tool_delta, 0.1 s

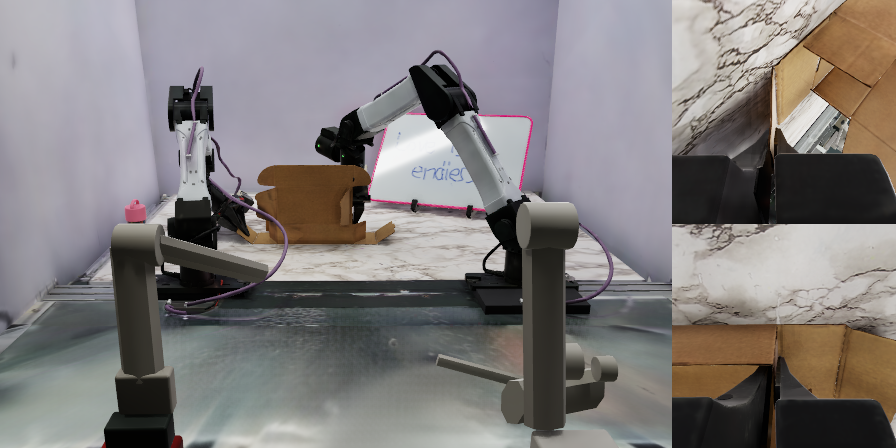R 38 433 1416, 0 95 33, 100 0 -2, 1. L -217 442 1395, 74 63 -24, 65 -76 1, 1. Camera 461, 0 29 96, 100 0 0

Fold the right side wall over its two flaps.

R500499501500500500512 L500500500500500500499
